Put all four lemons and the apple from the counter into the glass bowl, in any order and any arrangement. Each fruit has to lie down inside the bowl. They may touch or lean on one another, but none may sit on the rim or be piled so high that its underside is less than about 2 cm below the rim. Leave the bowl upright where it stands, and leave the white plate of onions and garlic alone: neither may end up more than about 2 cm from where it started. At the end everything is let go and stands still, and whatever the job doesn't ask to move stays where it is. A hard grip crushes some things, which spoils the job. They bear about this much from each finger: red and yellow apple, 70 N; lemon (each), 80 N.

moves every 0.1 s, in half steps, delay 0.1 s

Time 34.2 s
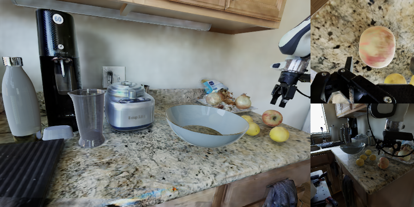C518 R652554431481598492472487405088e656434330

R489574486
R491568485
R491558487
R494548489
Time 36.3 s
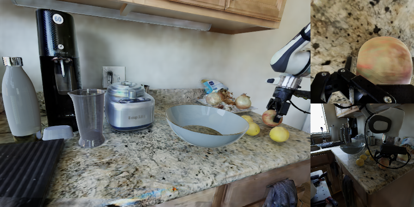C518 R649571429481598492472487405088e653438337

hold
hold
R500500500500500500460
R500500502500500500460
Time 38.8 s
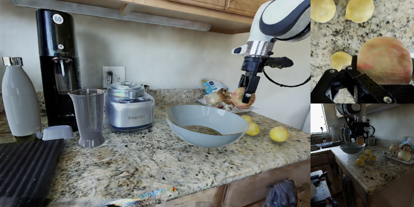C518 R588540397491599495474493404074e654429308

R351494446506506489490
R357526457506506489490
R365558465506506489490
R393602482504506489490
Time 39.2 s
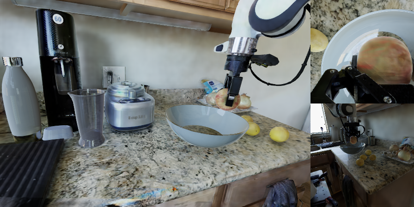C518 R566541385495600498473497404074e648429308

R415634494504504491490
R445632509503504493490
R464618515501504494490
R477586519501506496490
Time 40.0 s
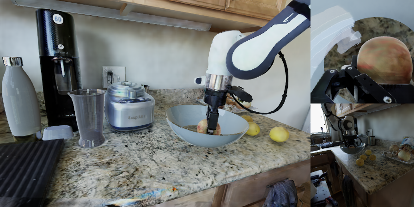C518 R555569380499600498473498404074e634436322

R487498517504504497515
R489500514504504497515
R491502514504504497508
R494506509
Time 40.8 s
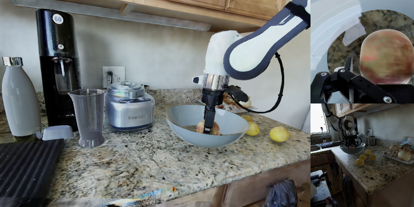C518 R553568383499600500471500404089e632437323

hold
R502498498
R502496498
R504498497
R504498497
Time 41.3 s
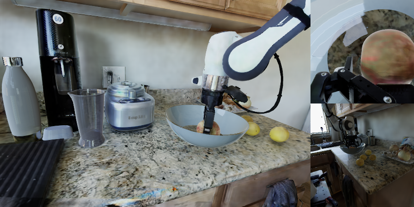C518 R553569383500600500471500404089e632437323

R504498497
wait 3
R502472500
R502448500
R525404501500498500500
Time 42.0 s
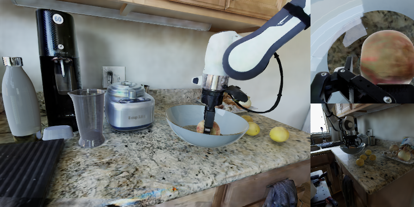C518 R553568383500600500471500404089e633437322

R547370503500496500500
R595370506500490502500
R634382508499486504500
R670422505499482504500
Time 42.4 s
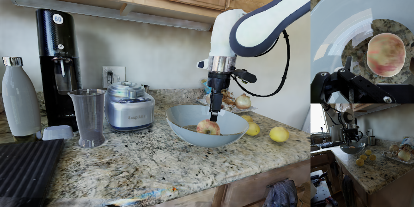C518 R560552385502600501473501404089e640433315

R689458500497478505500
R695486495497476505500
R692498491497476507500
R686512492499476506500
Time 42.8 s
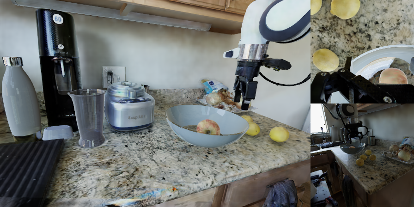C518 R587543389503600500482501402089e654428304

R682522495500476508500
R669544498503476507500
R660564503505478507500
R623568503507482505500
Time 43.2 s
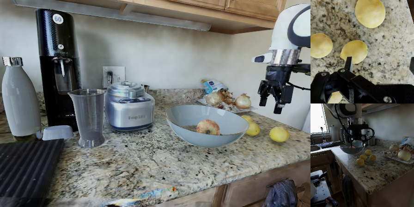C518 R615547390502600497492497400089e663428297

R590566503507486505500
R547542503507490505500
R519522504507492503500
R504510509507494503500
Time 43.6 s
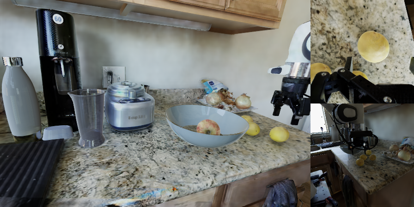C518 R629556389501600497496497400089e666428296

R500504510507494503500
R500504510507496503500
R500504510507496503500
R502504508504498501500
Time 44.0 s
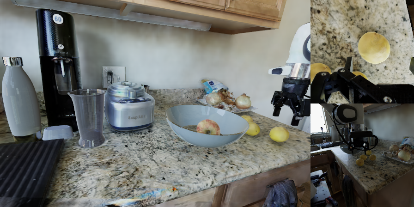C518 R630556389501600498498498400089e666428296

R503504504
hold
hold
hold
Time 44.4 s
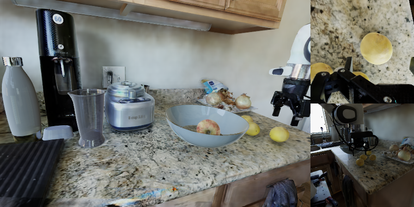C518 R630556390500600500498500400089e666428296

hold
hold
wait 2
R500514500500478500500
R500528500500456500500
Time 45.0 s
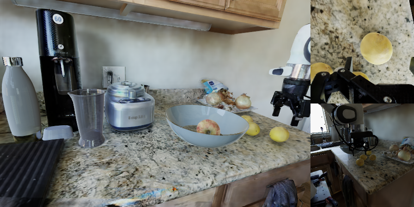C518 R630557390500600500500500400089e666428296

R500546500500434500500
R500560500498424500500
R500570500498444500500
R500576502498466500500
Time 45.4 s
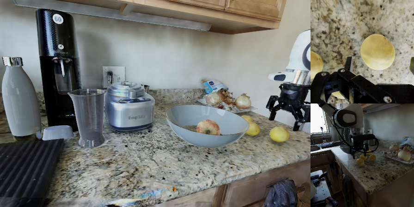C518 R630562390500600500530500404089e664428300

R498568502500484500500
R496558501498494500500
R494536501
R494518501
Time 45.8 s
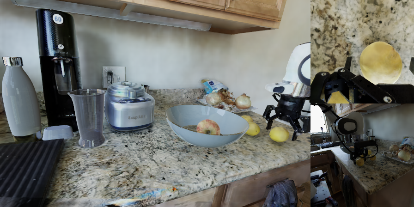C518 R631572390501600500539500408089e660428307

R493504503
R493498503
R493496503
R493496503
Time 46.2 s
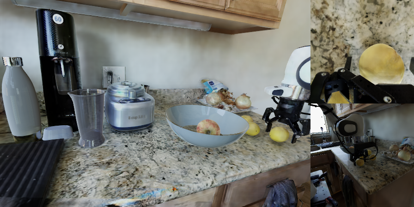C518 R631574390501600500540499408089e659429309

R493496503
R494496503
R496498503
hold
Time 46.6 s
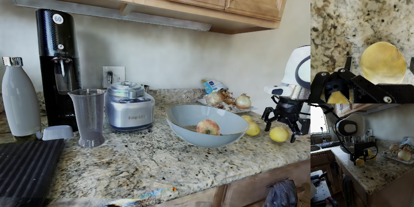C518 R630574390500600500539500408089e659429310

hold
hold
hold
R502500498500500500460
R502498498500500500460
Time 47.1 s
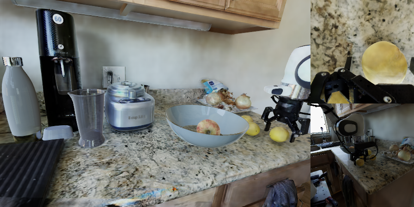C518 R630574390500600500539500408087e659429310

R502498500500500500460
R502498498500500500460
R502498498500500500460
R502500498500500500460
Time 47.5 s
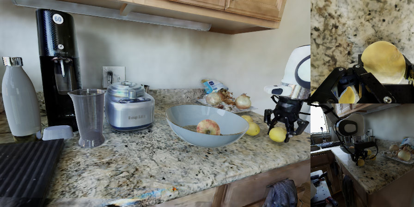C518 R630574390500600500539500408057e659429310

R502500498500500500460
R502476498500500500460
R500452498
R481406496
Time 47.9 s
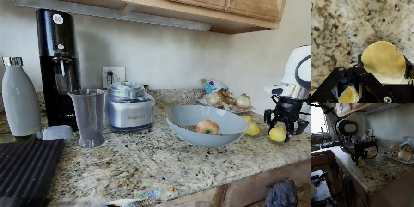C518 R630573390500600500539500408057e660428308

R462366495
R427348492
R400348487
R372370480
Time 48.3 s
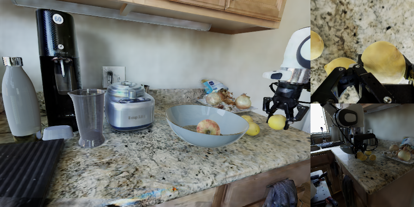C518 R623557390498600499540499409057e664428300

R355394479
R341420480
R333440482499504496490
R328458487497506496490
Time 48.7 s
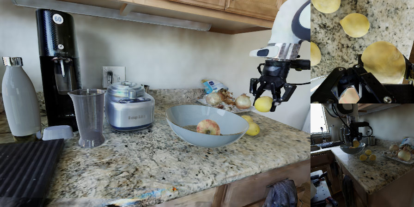C518 R601540386498600501542502409057e665428295

R325470489497506494490
R319484493497506494490
R315494493497506494490
R313504494497506496490
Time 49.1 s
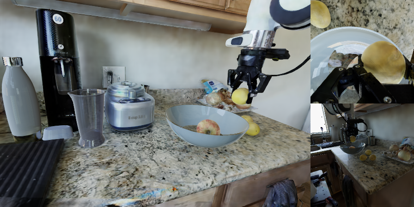C518 R576534382498600501542502409057e657428301

R313510494495506497490
R330548497495506497490
R345584498495506495490
R380628501497506494490
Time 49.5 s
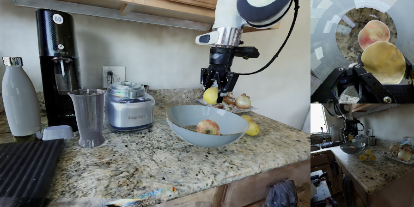C518 R550536379498600501542501409057e643431311

R406656508499506496490
R438652514502506498490
R460632516504506497490
R476594515504504499490
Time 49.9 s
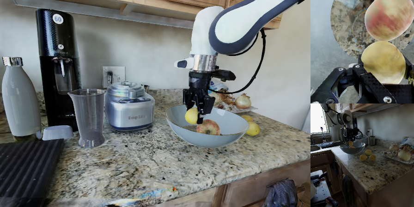C518 R538557378500600498541498409057e629438321

R482564512506504499490
R487536507506504499490
R489518506506504501490
R489508506504504501520
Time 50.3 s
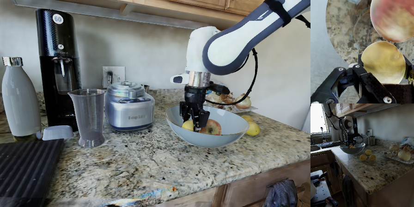C518 R537567379500600498541498409057e624442325

R489506504504504501520
R491506504504504501520
R491508504504504499512
R494508501
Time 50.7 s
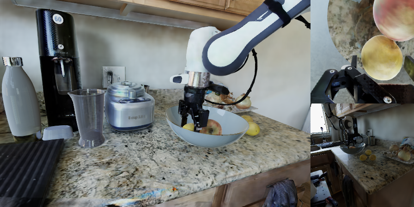C518 R536567380500600499540499408076e624442325

R496510501
R496508501
R498506502
hold
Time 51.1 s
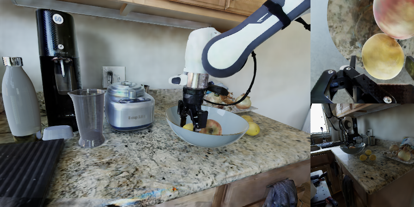C518 R535568379500600500539500408077e623442325

hold
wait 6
R502476500
R502454500
R526414509
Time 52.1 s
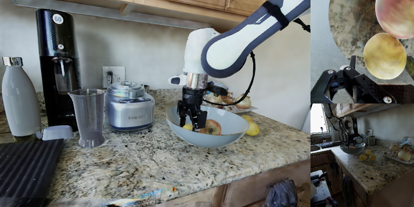C518 R535567380500600500539500408077e624442325

R552382518500498500500
R597380536500494500511
R632392548500492500511
R661430554500490500509
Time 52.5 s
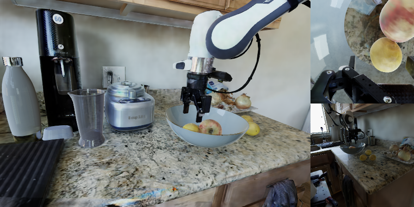C518 R540554387499600502539502408084e630438322

R675460553500490500500
R679484549498490502500
R674494545499488504500
R666498549501488506500
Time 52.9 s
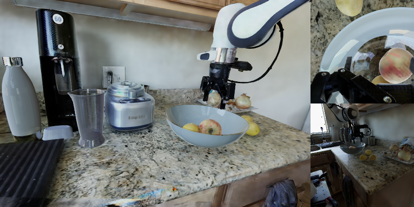C518 R565547400501600504543503410088e641433318

R663498550502488508500
R659506551504488509500
R655512551504488509500
R644530549504488509500
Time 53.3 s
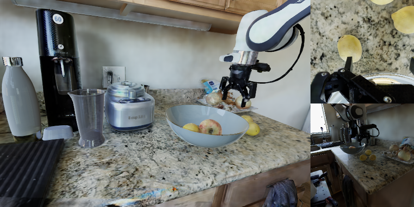C518 R590548411501600506547505412088e648431317

R636546547502490508500
R602550533502492508500
R574552524501494506500
R535536512499494506500
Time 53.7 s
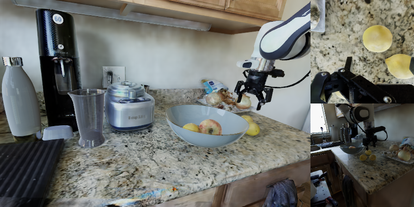C518 R611553420499600507550507414088e651431318

R511522502499496506500
R497508496499496506500
R495502495501498506500
R495500495501498506500
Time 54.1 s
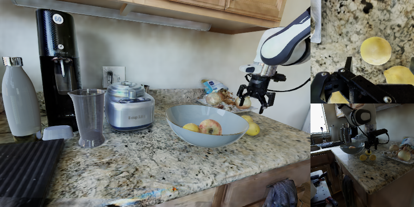C518 R615557421499600507551507414088e651432320

R495500495501498506500
R497500493
R501500494
R501498494
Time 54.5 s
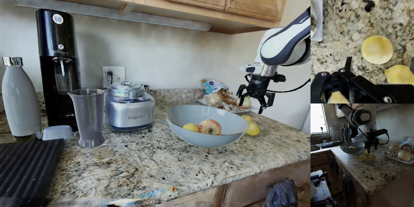C518 R614557421497600508552508415088e651432320

R501496496
R499494496
R499494496
R500496498
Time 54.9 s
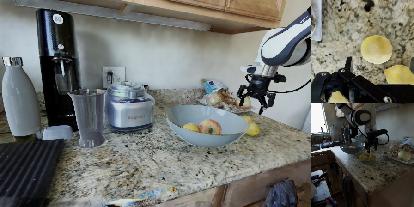C518 R614557421496600508552508415088e651431320

hold
hold
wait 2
R500508502498528502500
R500514502497556505500
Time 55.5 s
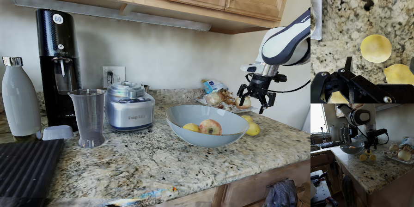C518 R614557421496600508551509414088e651431319

R499518504495580505500
R497522507495592505500
R496524509497598507500
R496524509497602507500
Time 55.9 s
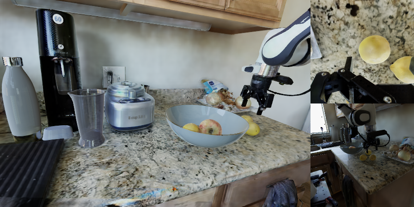C518 R615558420496600507516508402088e651431320

R496526509497602507500
R496524509495604507500
R496524509495604507500
R496526509495604507500
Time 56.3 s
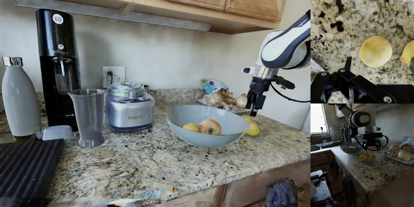C518 R615560420495600507465505407088e650432321

R496530511497602505500
R496536511497598505500
R496554511496570503500
R496570511498540500500
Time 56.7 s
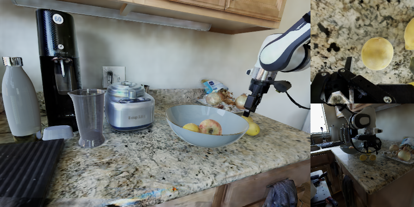C518 R614563421495600508424502434088e649433323

R496570513498520500500
R496566513500512498500
R496546511500508498500
R494528511
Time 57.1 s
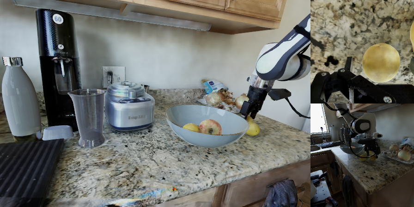C518 R615571421496600508418501443088e646435327

R492516510
R492508510
R492508510
R492508510
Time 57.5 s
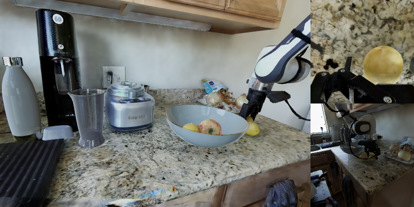C518 R615573421496600508417501444088e645436329

R494508509
R493508507
R495506507
R499504504
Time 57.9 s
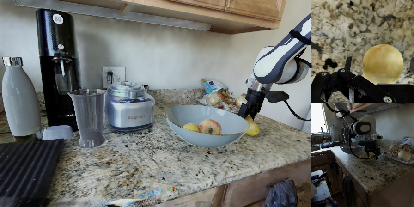C518 R614574422496600508416501445088e645436330

hold
hold
R504498499
R504496499
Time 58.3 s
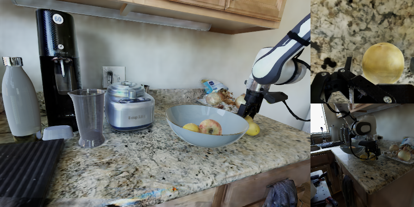C518 R614574423496600508416501446088e644436330

R504496499
R504496499
R502498498
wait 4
R502498498
R502496498500498500460
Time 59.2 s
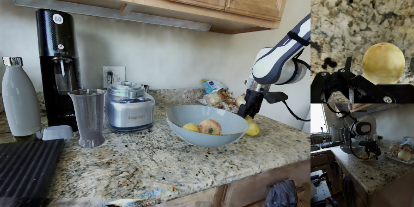C518 R614574423496600508416501446088e644436330

R502496498500498500460
R502496498500498500460
R502498498500500500460
R502498498500500500460
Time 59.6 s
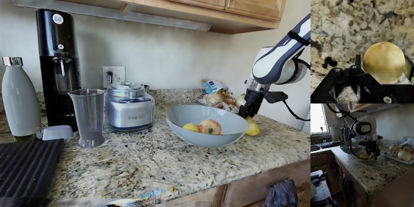C518 R614574423496600508416501445059e644436330

R503500495500500500460
R503500495498500500460
R503500495498500500460
R501500496500500500460
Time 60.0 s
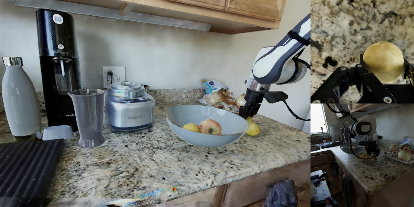C518 R614574423496600508416501445052e644436330

R501500496
hold
hold
hold
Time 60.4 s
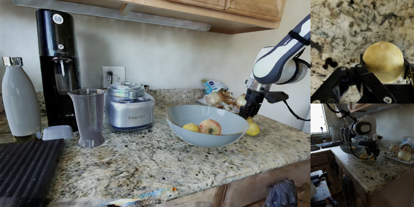C518 R614574422496600508416501445052e645436330

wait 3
R498476500
R500454498
R488408488
R475370478498504500490
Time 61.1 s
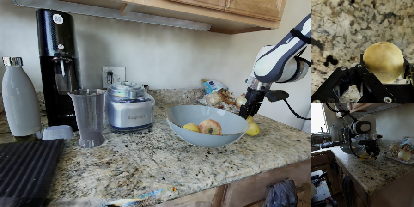C518 R614571422496600508417502444052e646435328

R442352464500508502490
R412346456500512502490
R379370446503514504490
R360396442502514502490
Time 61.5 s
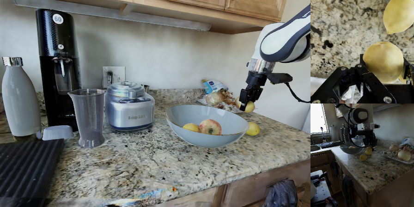C518 R606551418495599509416501446052e651431317

R348432442502516502490
R341456446500516500490
R335482451500516500490
R333498457500516500490
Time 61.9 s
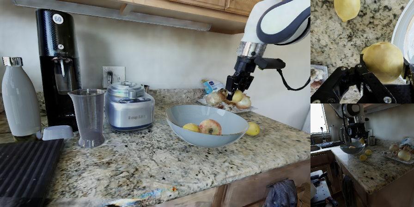C518 R583539407494599512413500451052e652429310

R333532467500516500490
R334560475500516500490
R352600492500516500490
R367630506500514502490
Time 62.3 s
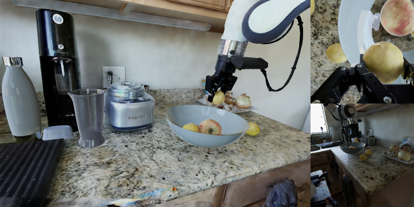C518 R560542398494599514411500455052e644431313

R402636521498512502490
R430628528498508502490
R453600532500506500490
R465572529
